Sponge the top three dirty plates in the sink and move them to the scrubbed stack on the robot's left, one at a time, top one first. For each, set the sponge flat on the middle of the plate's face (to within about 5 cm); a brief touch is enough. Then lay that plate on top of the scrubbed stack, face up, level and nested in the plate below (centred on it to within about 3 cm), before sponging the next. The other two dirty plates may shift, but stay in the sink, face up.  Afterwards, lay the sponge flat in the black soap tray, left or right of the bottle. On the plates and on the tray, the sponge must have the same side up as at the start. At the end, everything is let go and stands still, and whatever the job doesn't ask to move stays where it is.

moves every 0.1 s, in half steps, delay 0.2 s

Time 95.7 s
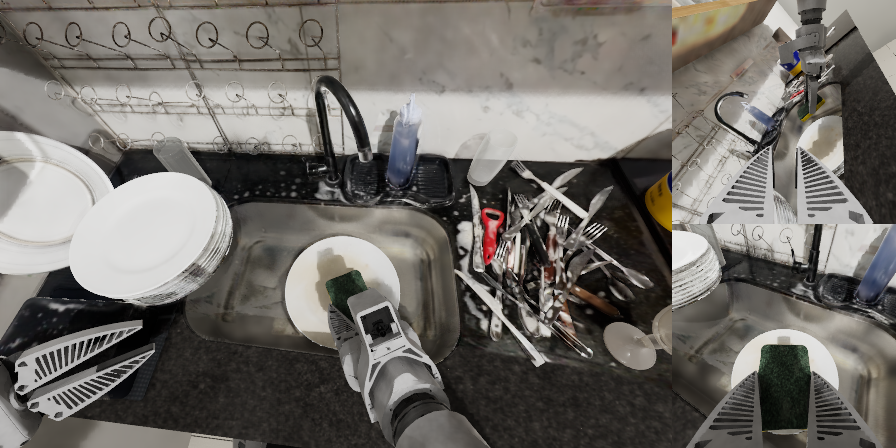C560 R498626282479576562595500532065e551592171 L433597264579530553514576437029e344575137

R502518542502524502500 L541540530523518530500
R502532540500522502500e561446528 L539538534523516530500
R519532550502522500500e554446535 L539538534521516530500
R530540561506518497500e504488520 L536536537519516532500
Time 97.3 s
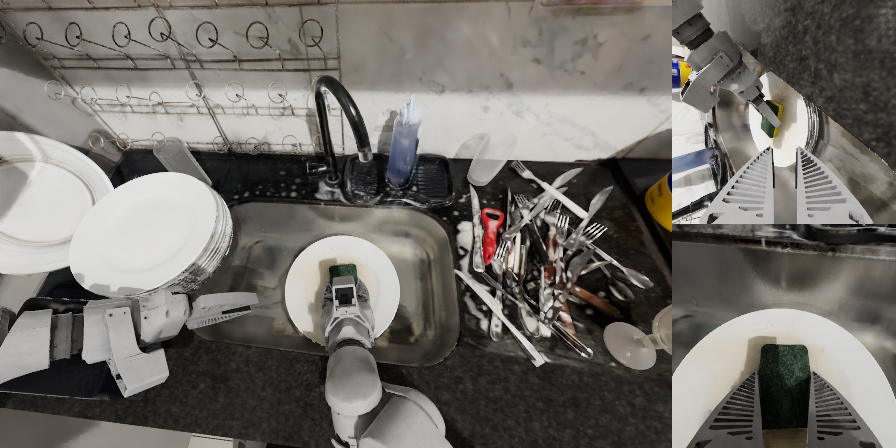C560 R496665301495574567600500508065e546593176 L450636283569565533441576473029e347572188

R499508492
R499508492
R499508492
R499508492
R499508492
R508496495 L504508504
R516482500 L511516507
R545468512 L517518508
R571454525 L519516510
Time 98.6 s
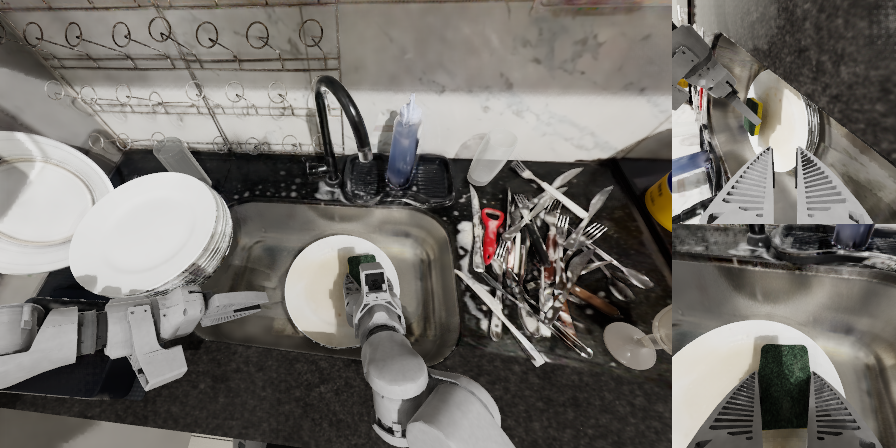C560 R513658306494575566600500508065e554587177 L455642285568565533440576474029e351575191

R549512509 L519518510
R525514510 L519518510
R504520502 L517516510
R498522496 L517514510
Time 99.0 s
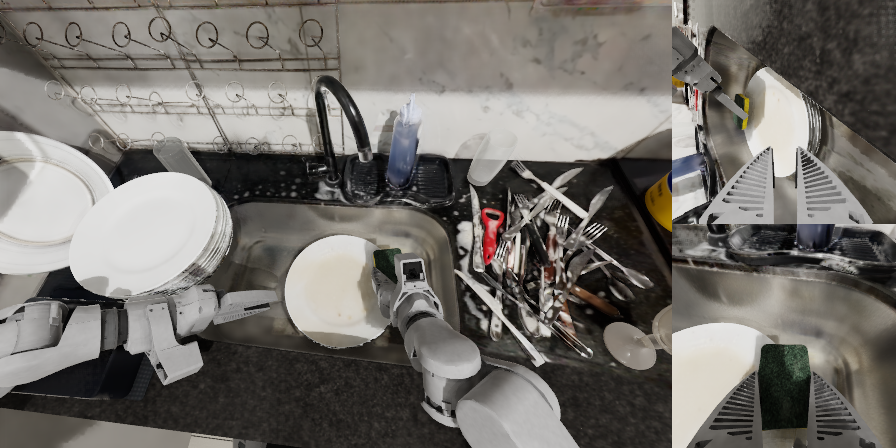C560 R525660308495575566600499508065e557585177 L458646287568565533440576474029e354577193

R497526492 L511506505
R497530488 L504500502
R497532484
R496534482
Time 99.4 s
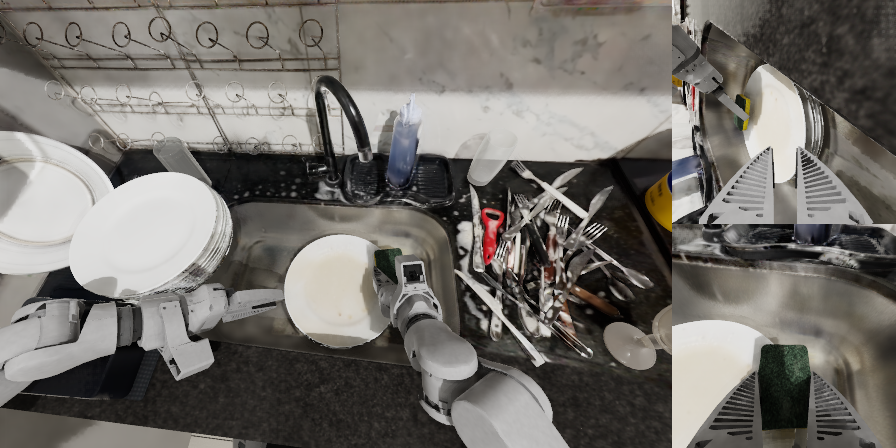C560 R525663309495574567600499508065e557586176 L460648288568565533440576474029e356578194

R494530480
R494526480
R494524480
R494524480
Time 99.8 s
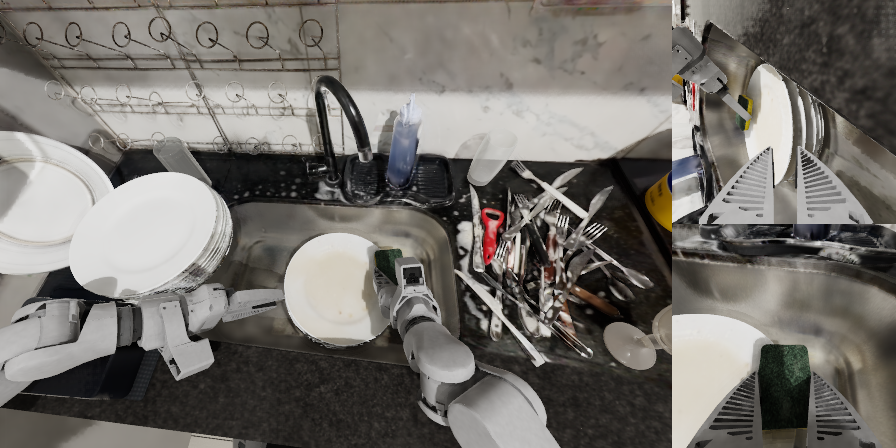C560 R525664310496573568600499507065e556587175 L460648288569565533440576474029e356578194

R494524480
R494524480
R494524480
R494522480
R494522480 L509508505500500498500
R494522480 L517516510502500496500
R494522480 L521522512
R494522480 L523524512
R494522480 L525524512
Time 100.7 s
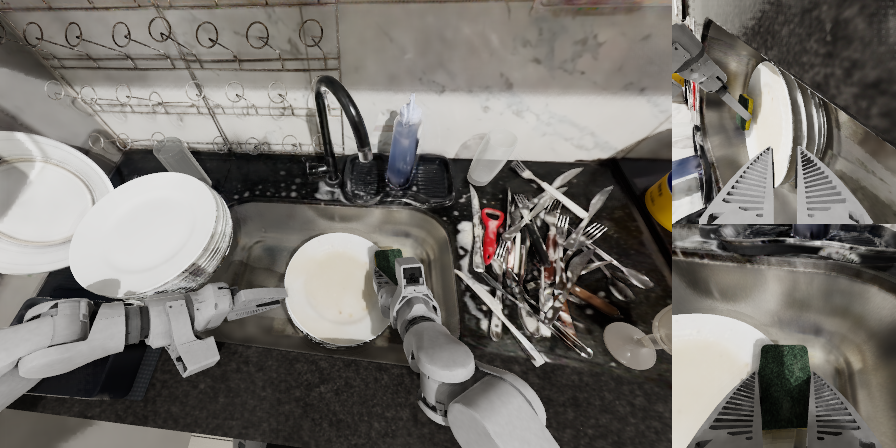C560 R525664310496573568600499507065e556587175 L463651290570564533442577474029e358579196

R494522480 L525522512
R494522480 L521520510
R494522480 L519516510
R494522480 L511508507
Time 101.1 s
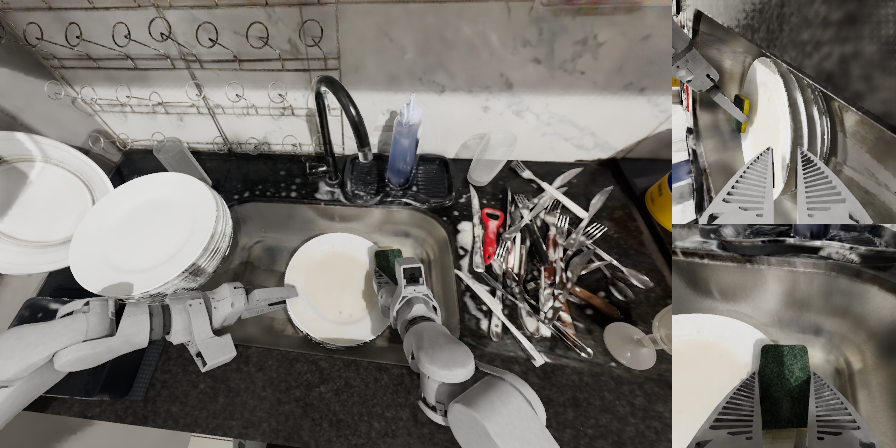C560 R525664310496573568600499507065e556587175 L467656292570564533442577474029e362580198

R494522480 L504502504
R494524478
R494524478
R494522480
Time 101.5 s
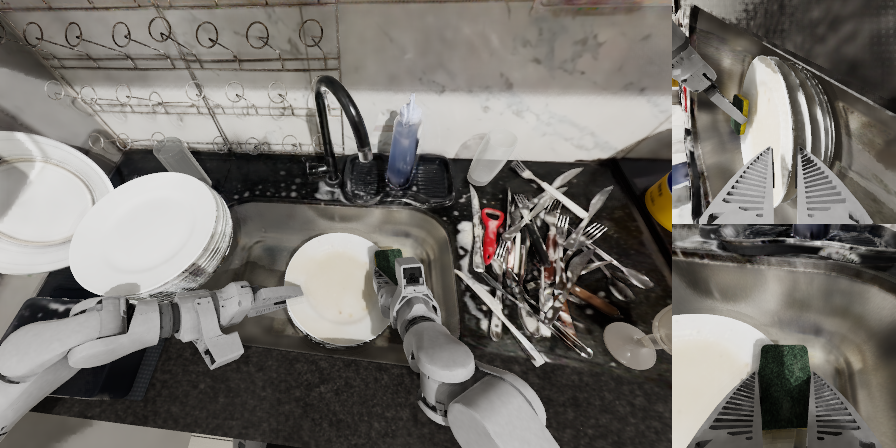C560 R525664310496573568600499507065e556587175 L469657293570563533442577474029e364581200

R494522480
R494522478
R494522478
R494522480 L498502502500500500471
R494524480 L498500500500500500471
R494522480 L502496500500502498489
R492522481 L502498500500500500489
R492522481 L502500500500500500489
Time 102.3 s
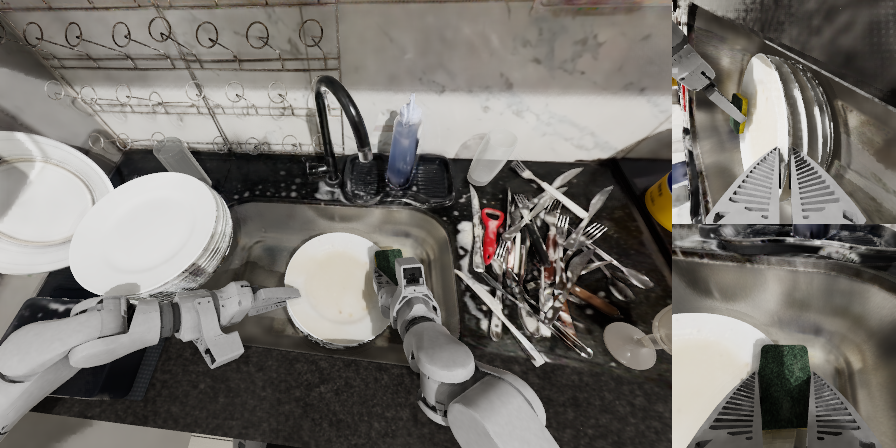C560 R525664310496573568600499507065e556587175 L469658293570563533442577475011e364581200

R494510482 L502484498502500496490
R495498486 L504470498501500492490
R493484493 L504458496503500490490
R496470502 L504454496505500487491
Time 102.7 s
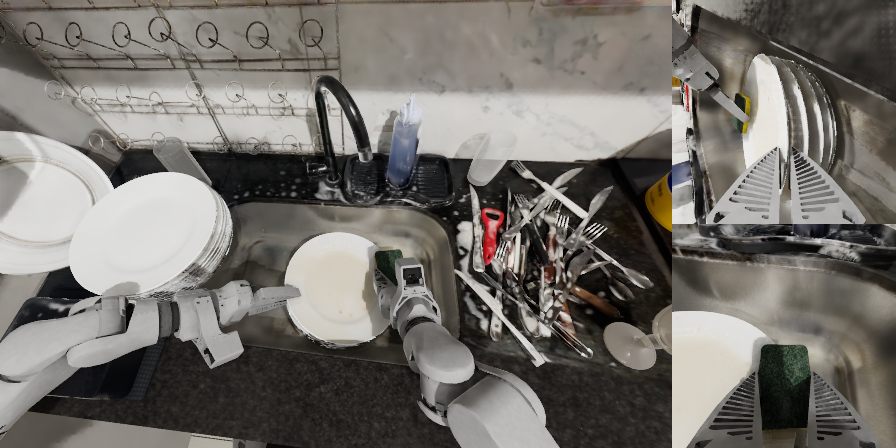C560 R525664309496574567600499507065e556586175 L469655293571562533444579475010e363580199

R508446501 L503456494505500487493
R520422502 L501464494503500492495
R539410508 L505476493501500494500
R551408513 L506486495
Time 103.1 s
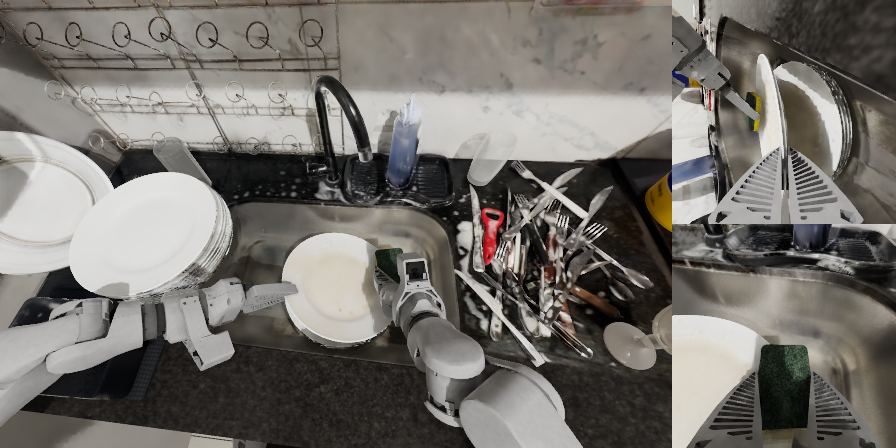C560 R526655308495575566600500508065e559583177 L469647293575556536449583478005e360580197

R560410520 L504488500
R562414522e522466516 L504486502
R548434520e513478513 L506486501
R529462509 L506486501
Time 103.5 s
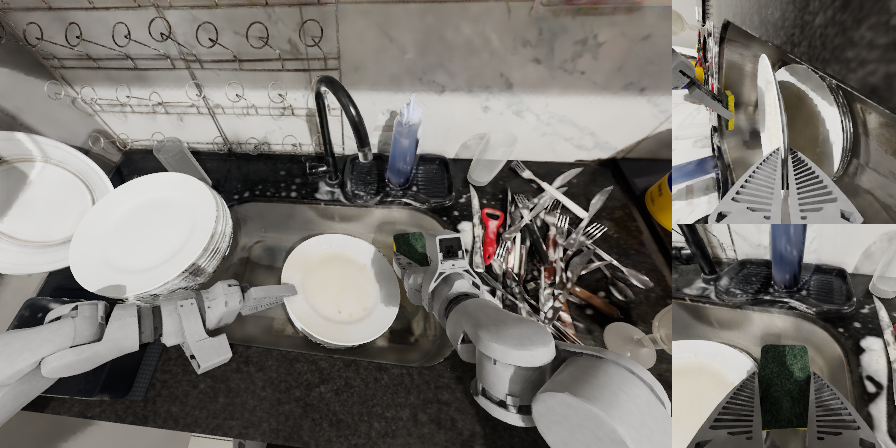C560 R538638312495575566600500508065e565576179 L469647292575556535449583478005e360580196

R513480505 L502492502
R504488504 L502494502
R498494500
R498494500
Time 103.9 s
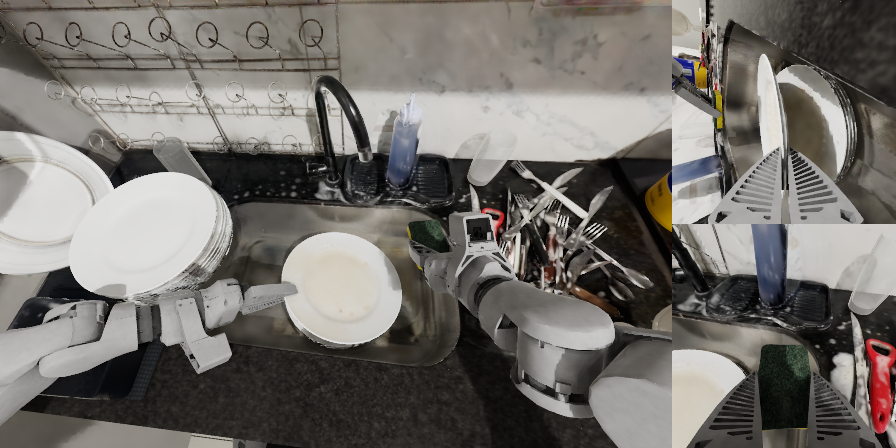C560 R542634313496575566600499508065e566574181 L470645292576555536450584478005e360580196

R498494500
R498494502
hold
hold
hold
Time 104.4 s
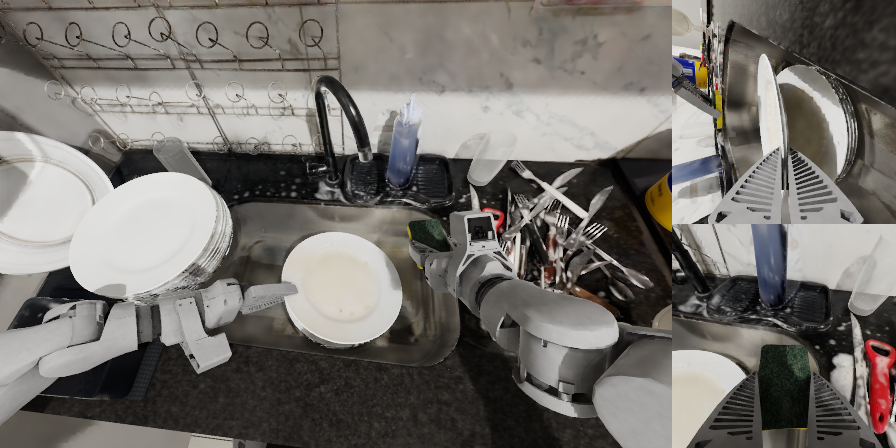C560 R542633313495575566600499508065e566574181 L470645292576554536450584478005e359580195

hold
L494484497502496496496
L489466493505492493496
L478442482507486487496
L471424473508480481496
L463418469508474483496
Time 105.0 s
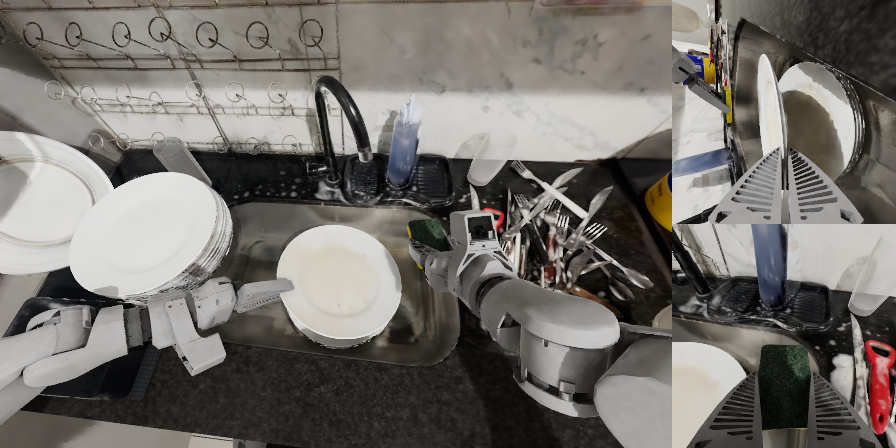C560 R542633313495575566600499508065e566574181 L467636292576548543456587479005e356581188

L461422466507472487496
L457420468505470489496
L453420470503468492496
L446428477503468494496
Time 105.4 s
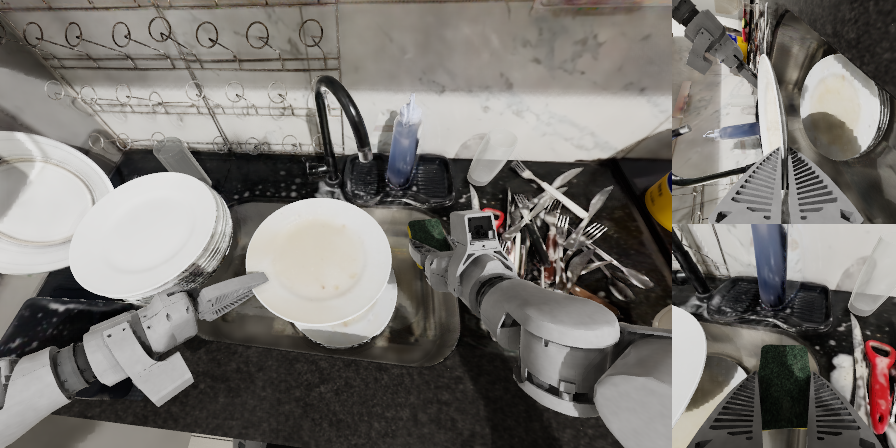C560 R542633313495575566600499508065e566574181 L458615289570536561471593478005e350583168

L436440482503468494496
L421460489502468496496
L411476492500468498496
L399496497498468500496
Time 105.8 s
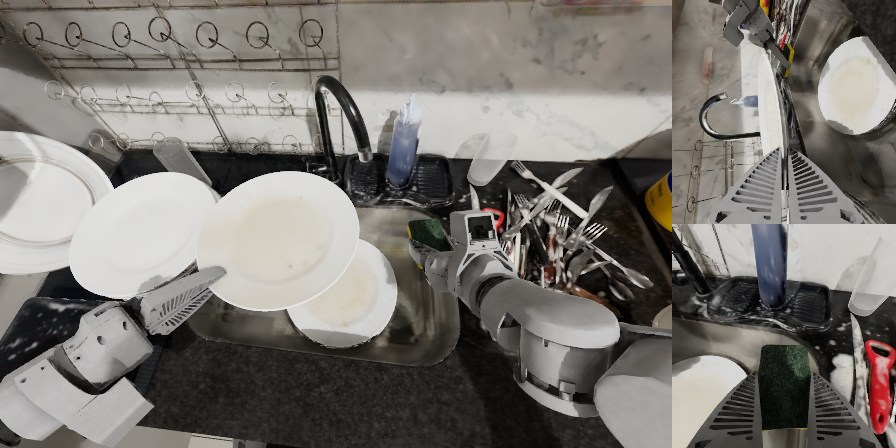C560 R542633313495575566600500508065e566574181 L444600287556531577480595476005e349584151

L392506500496468500496e499486442
L386514503496468500496e497484450
L384514505498468502496
L384514505498468502496
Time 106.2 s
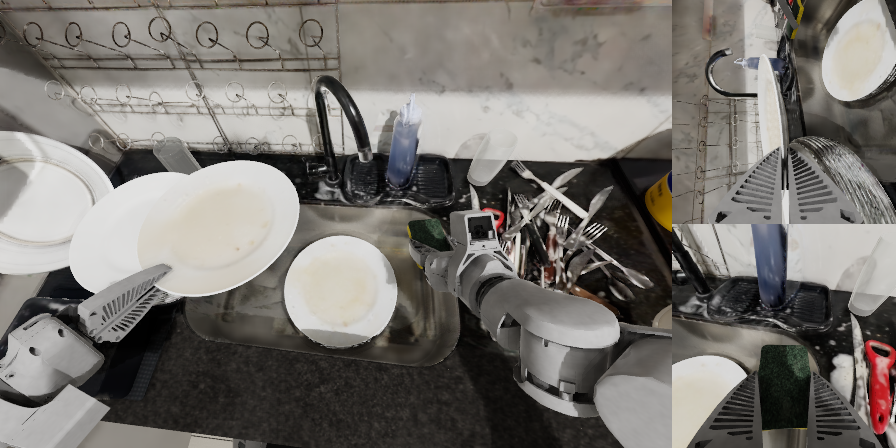C560 R542633313495575566600500508065e566574181 L422599288537532587487595471005e350583139

L382512505498468500496
L396518506498472500496
L412526504496478502496e499494486
L444534503498488502496e493490493
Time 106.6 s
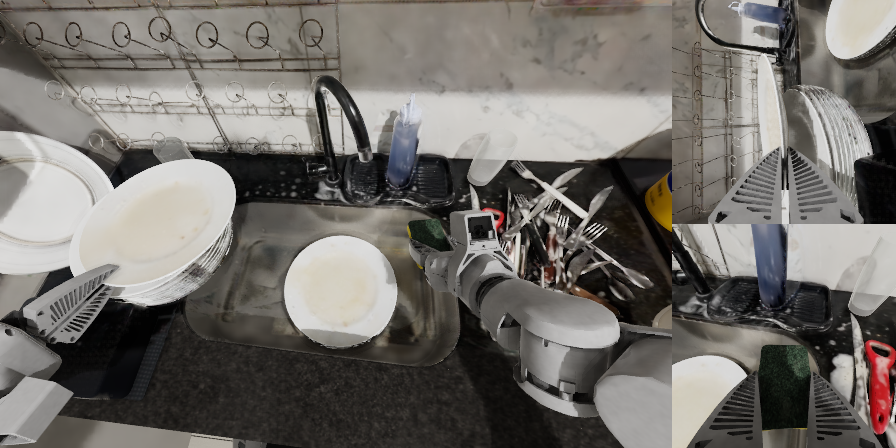C560 R542633313495575566600500508065e566574181 L400602289517533593494594467005e351581133

L468538501
L490534499
L498526498
L500512498
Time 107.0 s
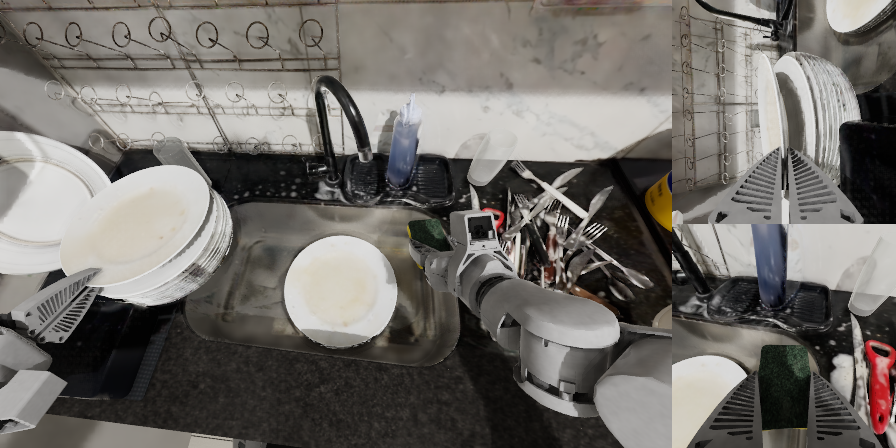C560 R542633313495575566600500508065e566574181 L391608290512534593495594466005e351581131

L500508498
L500506498
L500506498
L500508498
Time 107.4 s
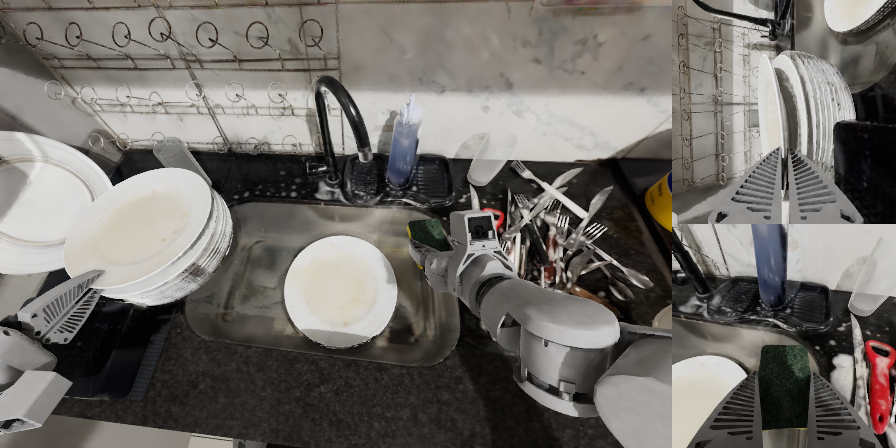C560 R542633313495575566600500508065e566574181 L391609290512534593495594467005e351581130

L500508498
L500506498
L500504498
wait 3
L500496500498500500520
L500490500498500500520
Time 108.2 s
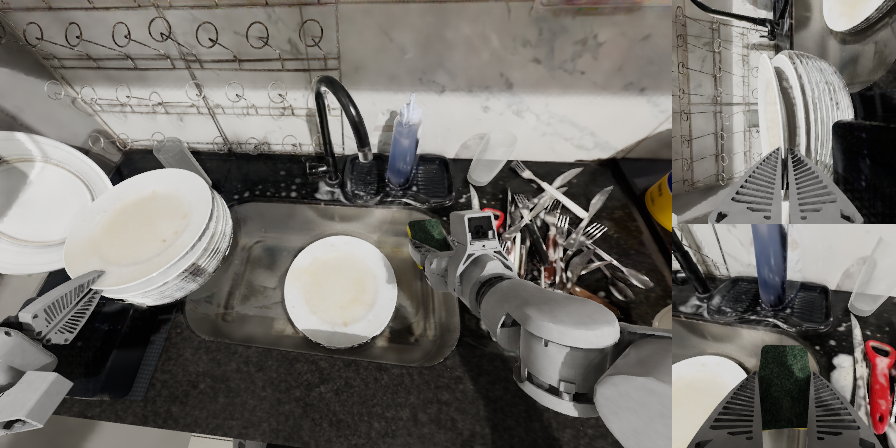C560 R542633313495575566600500508065e566574181 L391609290512534593495594467005e351580130

L499488488498500500515
L496498474
L495502464496498500500
L496502460496500500500
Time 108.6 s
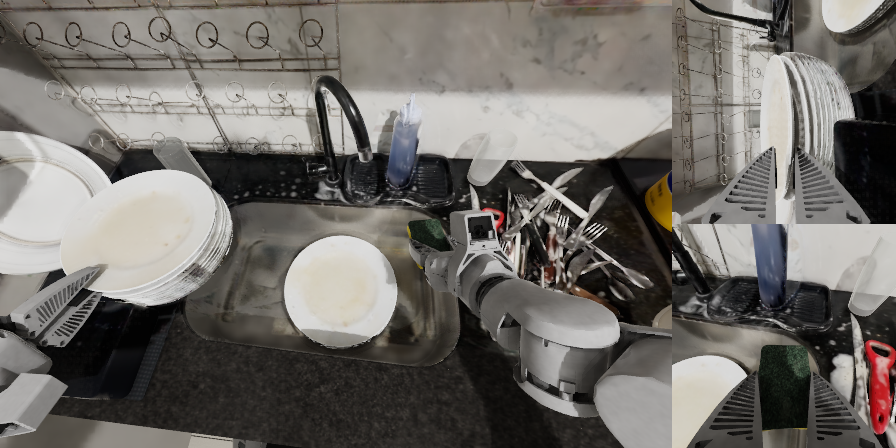C560 R542633313495575566600500508065e566574181 L391608288512535593494594465023e351579128

L494502460496500500500
L498502460494500499500
L523502466492504499500
L548504473488508501500
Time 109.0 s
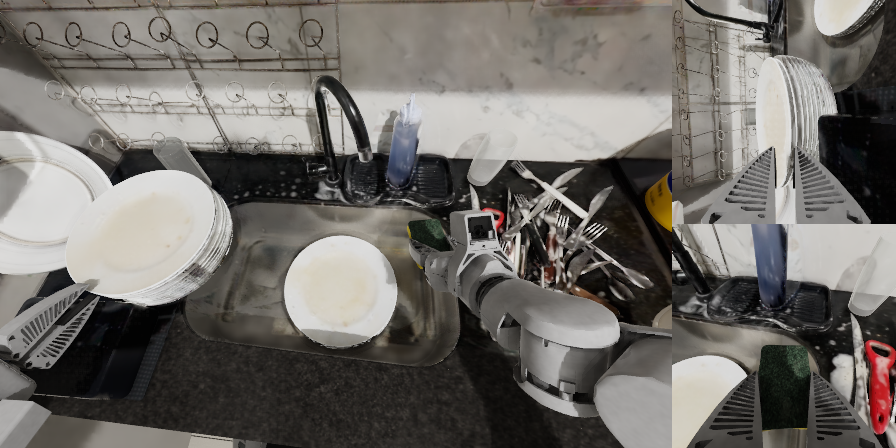C560 R542633313495575566600500508065e566574181 L390608280511538592494593463023e351576123

L582500480484514503500e474498545
L605492488482520506500e467506577
R484510496 L606490494485524507500
R469518491 L600490501487524507500
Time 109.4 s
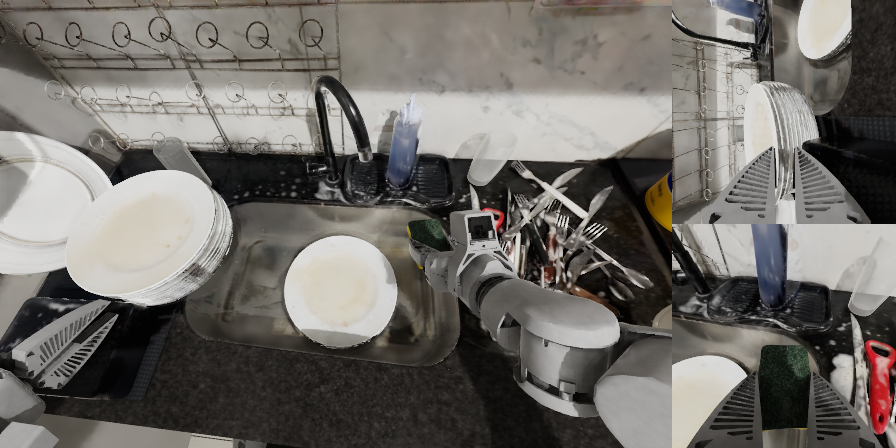C560 R542633313495575566600500508064e566574181 L406611274519550585488587452023e348575129

R432538482 L589500506488526505500
R407554477 L576504513490528505500
R389564470 L566520514491530507500e474478587
R391564470 L560522516493532509500e472468583
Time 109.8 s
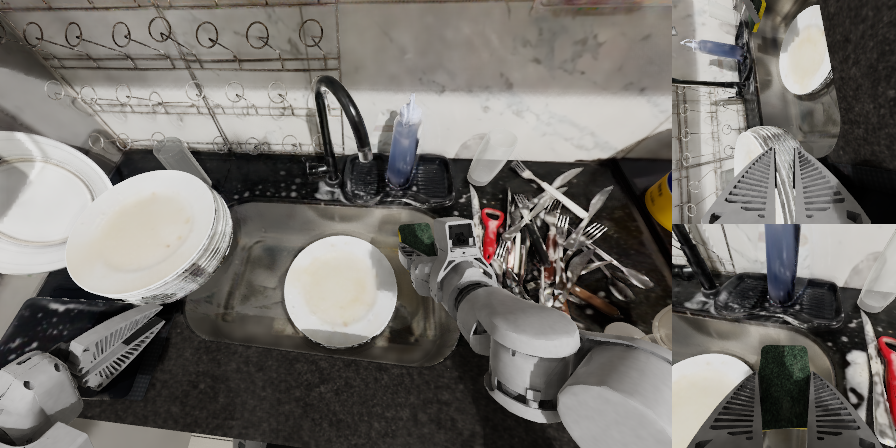C560 R531639311496575566600499508064e562579180 L425613273532559574475581446023e344576146

R393562472 L550528519495534509500
R393560472 L544530524497536506500
R395558474e430552483 L538536524497536506500
R399558475e428550481 L535536527497538506500
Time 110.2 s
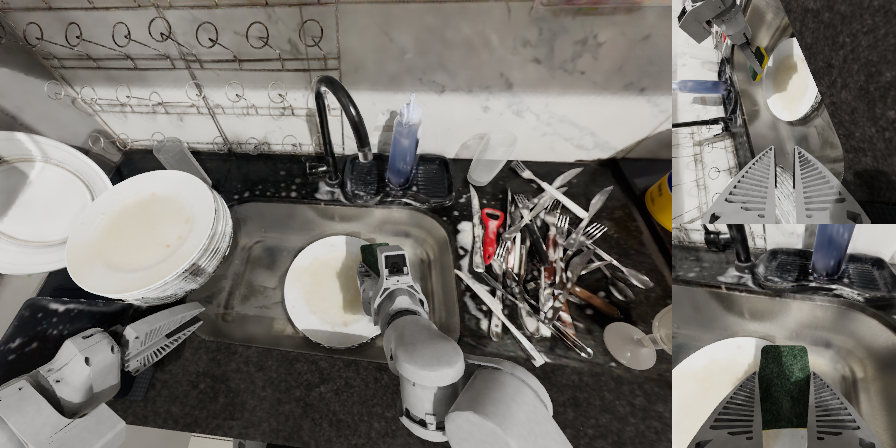C560 R510651305496575566600499508064e552588178 L437620276546565560459576450023e341572162

R422566481 L533534529499538506500
R447566489 L529532535501536506500
R476546496 L531530535498536504500
R489532495 L532526537498538504500
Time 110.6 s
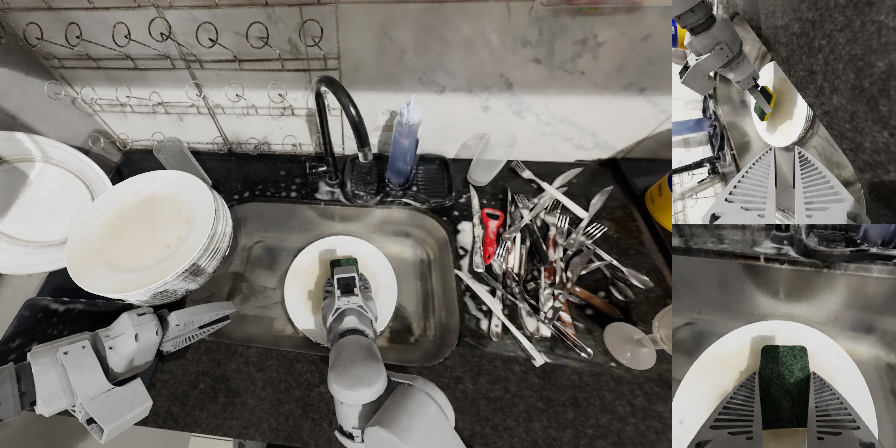C560 R495663303495575566600499508064e541595176 L445631278558569543444572460023e342569178

R498524496 L525512536502530502500
R500522496 L521500532502522500500
R500516496 L512498519502510502500
R501512494e493508489 L503490516
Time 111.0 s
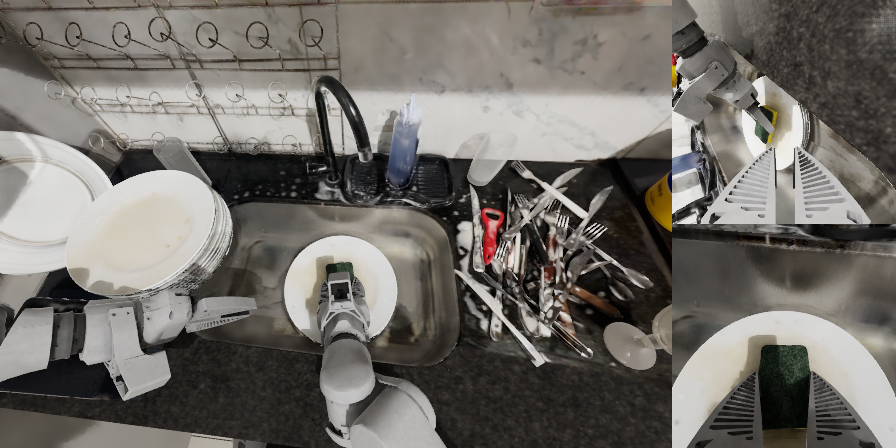C560 R494667303495575566600500508064e539596176 L451638282564571527434570472023e346568192

R501510494e493506489 L499494506
R499510492 L498496504
R499508492 L498496504
R499508492 L498496504
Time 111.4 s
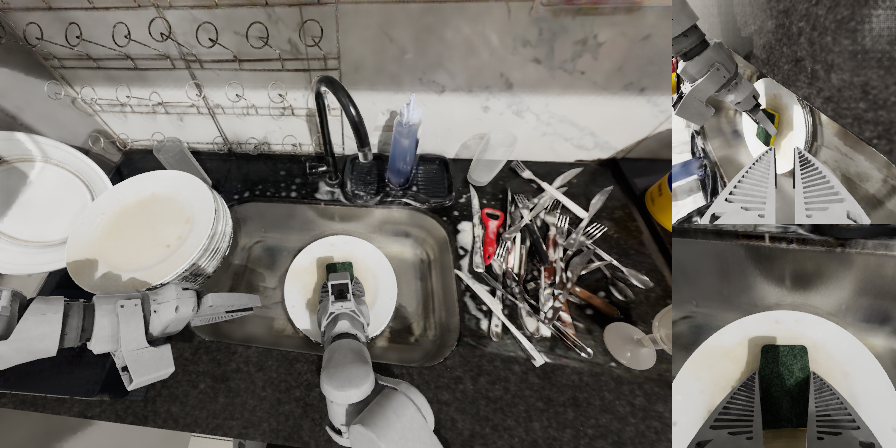C560 R494667303495575566600500508064e538596175 L451638283565571527434570474023e348568195

R501508492 L498498504
R501508492
R499508492
R499508492
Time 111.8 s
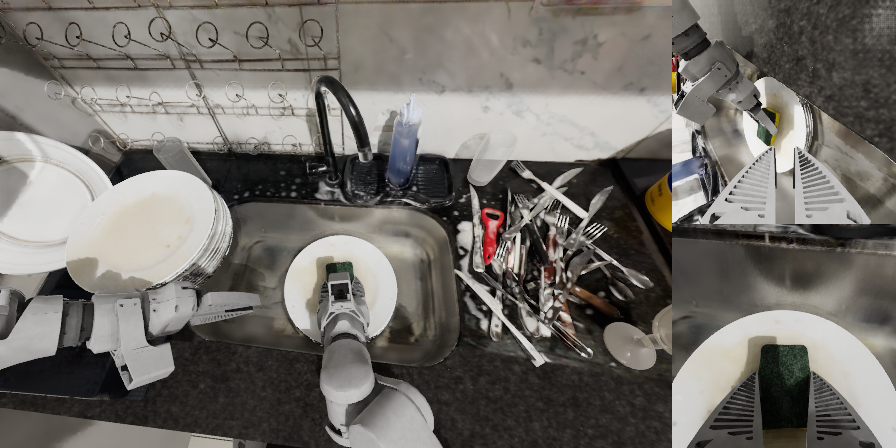C560 R494667303495575566600500508064e538596175 L451637283564571528434570474023e348568195

R501508492
R508494497 L504508502500500500507
R514482503 L510516503500500500507
R546468518 L518520504
R571456531 L520520504
R594468537 L520520504
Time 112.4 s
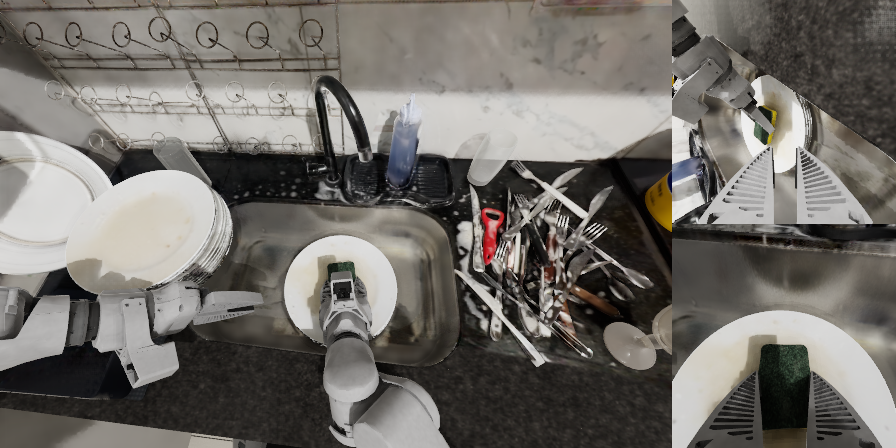C560 R497665304494575565600500508064e541595176 L453640284564572528433570474029e349569196

R602484537 L520520504
R602494533 L521520506
R591496530e525484506 L521520506
R556508519e508496499 L521520506
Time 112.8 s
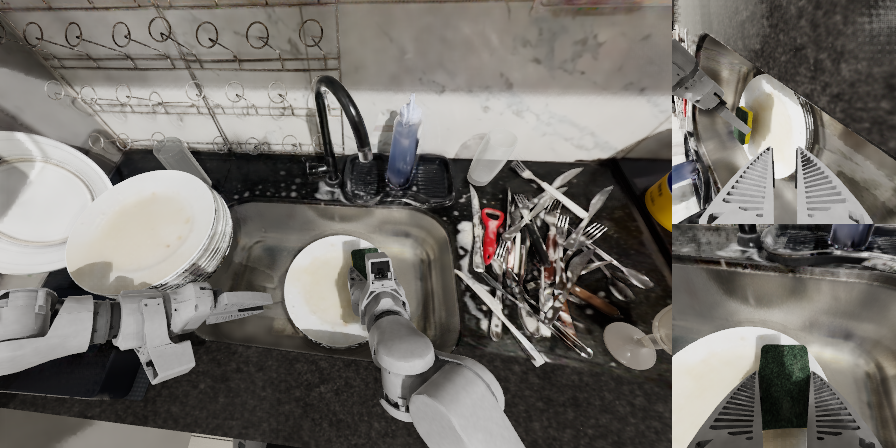C560 R515660310494575565600501509064e547590179 L456644285564572528433570474029e352571197

R524526504 L520522504
R506530497 L520520504
R501528494 L518518502
R499528490 L512508501
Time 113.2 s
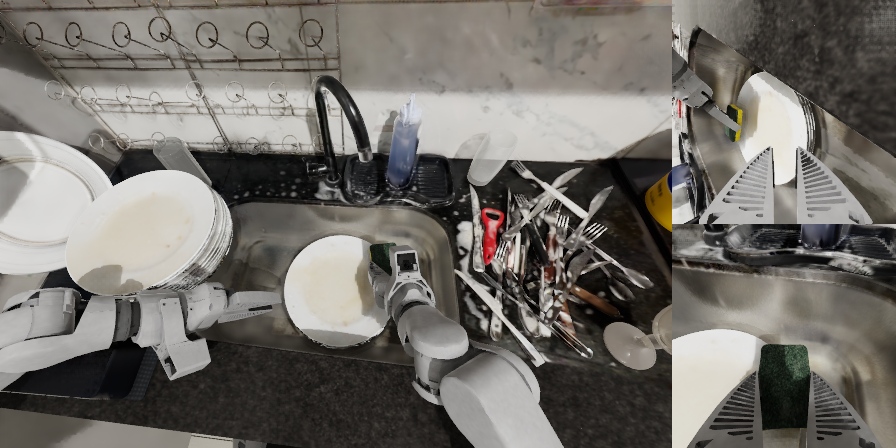C560 R522663313495575566600500508064e549589179 L459649287564572528433570474029e355573199

R499532486 L506502499
R497536484
R494540480
R494534480
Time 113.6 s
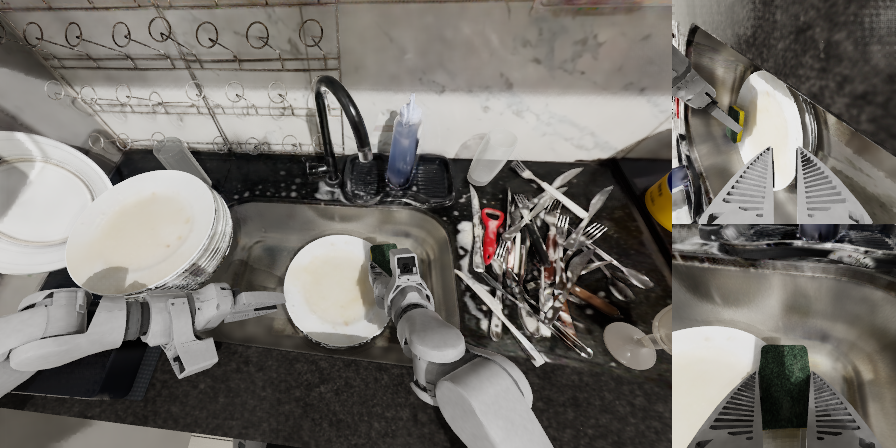C560 R523665314495574567600500507064e549590178 L461650287564571528434570474029e356574199

R494530478
R492528479
R494528478
R494528478
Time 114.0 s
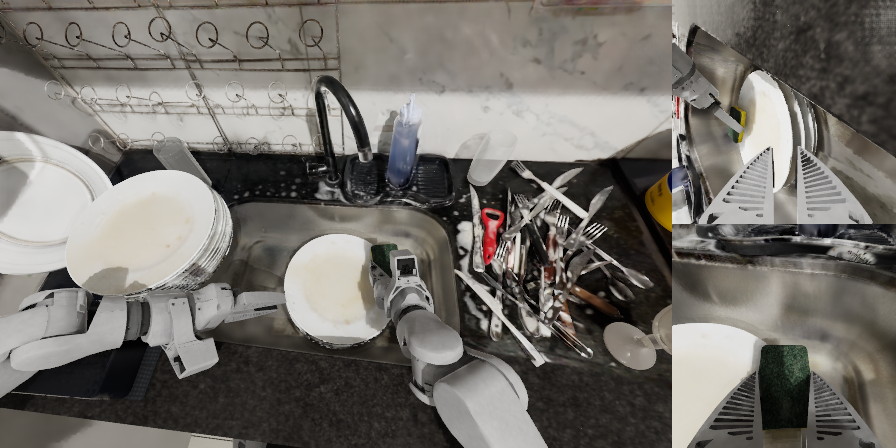C560 R523666314496573568600500507064e548590178 L461650287564571528434570474029e357574200

R494526478
R494526476
R494528476
R492528479 L508512503
R494526478 L516522504498500502500
R494526476 L523526506
R494528476 L523526512
R494528478 L523526512
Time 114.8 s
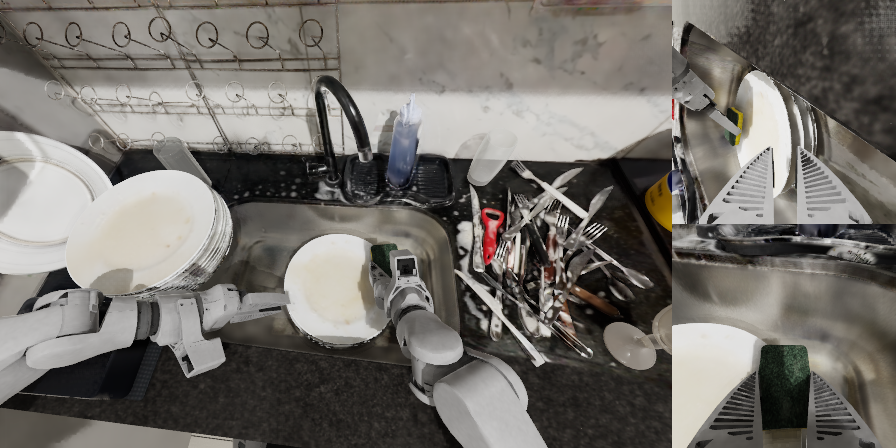C560 R523666314495573568600500507064e548590178 L463654287563572527433569473029e359575201

R494528478 L523526510
R494528478 L521524508
R494526478 L519522508
R494526476 L511510505
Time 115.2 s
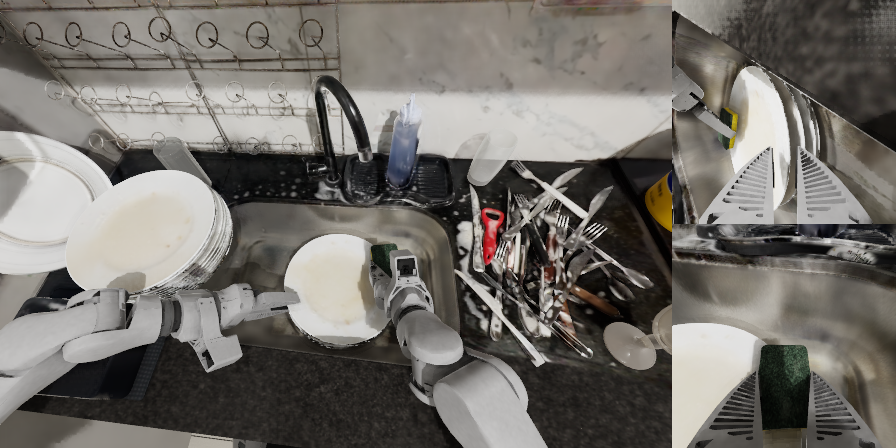C560 R523666314495573568600500507064e548590178 L468660289563572527433569473029e363577204

R494528476
R494528478
R494528478
R494528476
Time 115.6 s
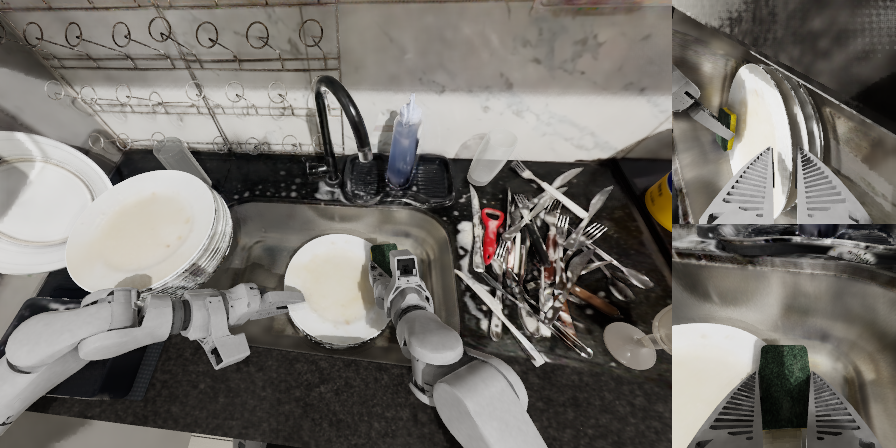C560 R523666314495573568600500507064e548590178 L469661290564572527433569473029e365577205

R494526476
R494526478
R494528478
R494528476 L500500500500500500471
R494528476 L500500500500500500471
R494526478 L502498500500500500485
R494526478 L502498500500500500485
R494526476 L502498500500500500485
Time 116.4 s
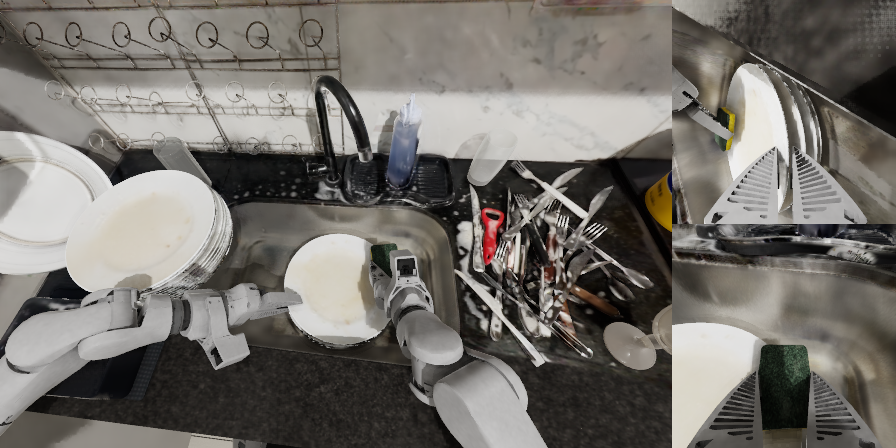C560 R523666314495573568600500507064e548590178 L469662290563572527433569473016e365577205

R494514480 L504484500501500494490
R495502484 L504472502503500488490
R495486492 L504460502504500484486
R498472502 L502458498506500483488
R512446501 L504456498506500483490
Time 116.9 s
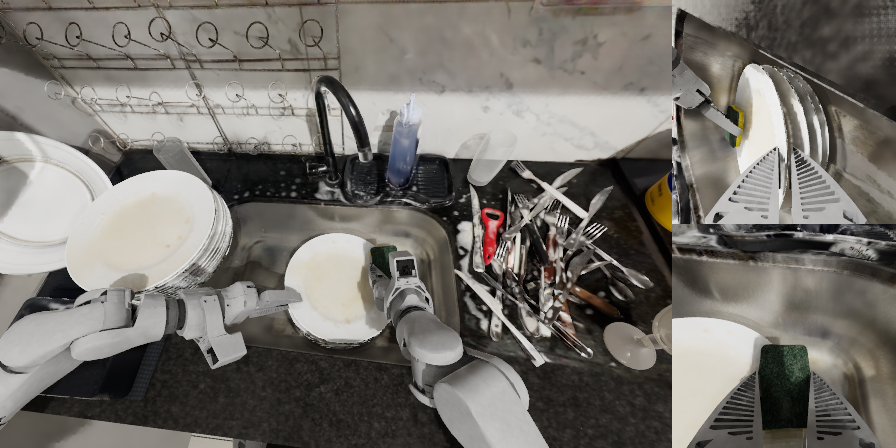C560 R522665313495575566600500508064e549590179 L469656291568567529437574475011e363577203

R524420502 L504460496506500483492
R545410504 L502462496506500483494
R557410503 L502466496505500485495
R567412506 L504476498503500492495
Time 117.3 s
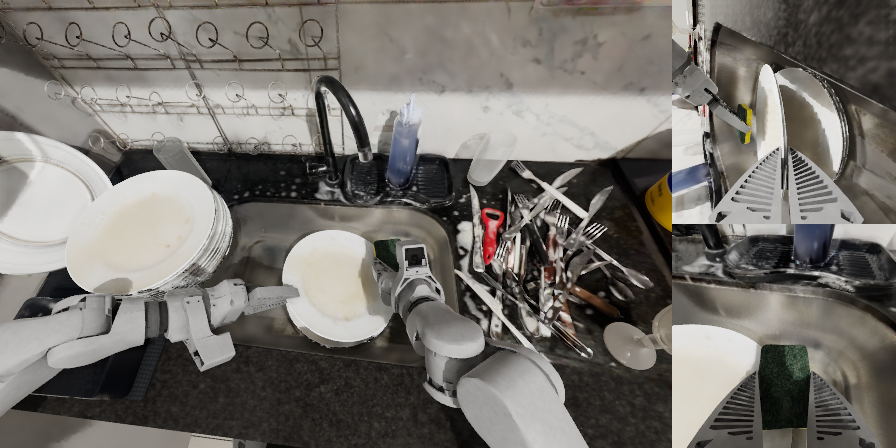C560 R526652313494575566600501508064e554586180 L470648291575558532446582479005e359577200

R569416506 L506484499502500496495
R553438505e523476506 L506488501
R535458505e512486503 L504490504
R514484501 L504490502
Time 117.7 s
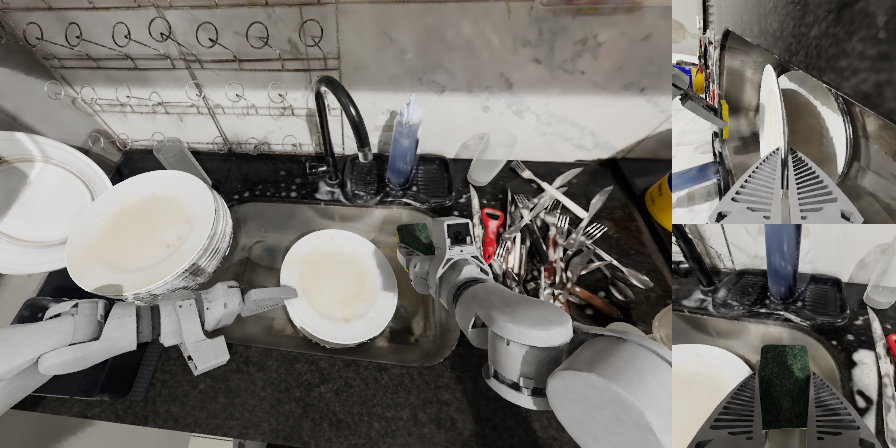C560 R539635314495575566600500508064e560580182 L470647290576556533448583480005e358577198

R506494501 L502490504
L504490504
L502494502
L500496502
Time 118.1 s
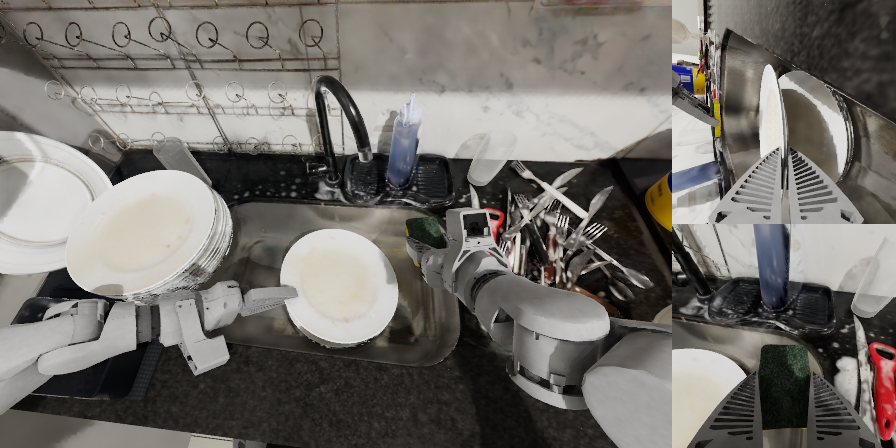C560 R540633314495575566600500508064e561578183 L470646290577555533449583480005e358577198

hold
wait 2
L496482496502496496495
L489466493503492492495
L478442482507486487495
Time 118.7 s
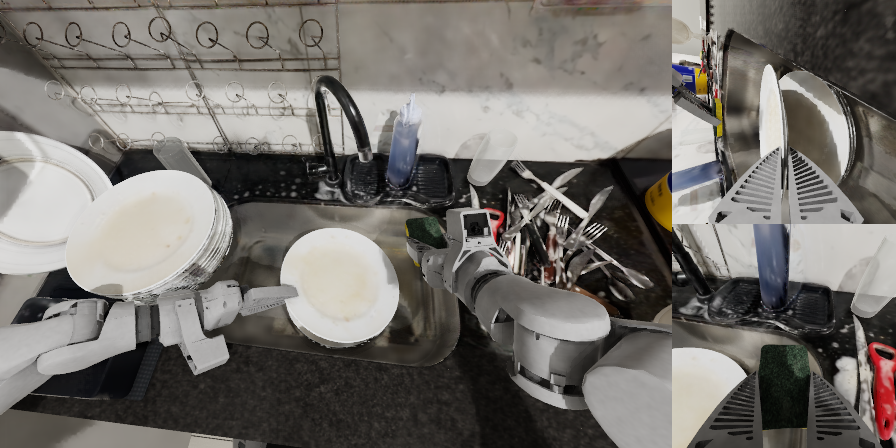C560 R541633314495575566600500508064e561578183 L470643291577553534451585480005e356577195

L469424475508480483495
L465414469508474483495
L464420463505472487495
L464418463503468490495
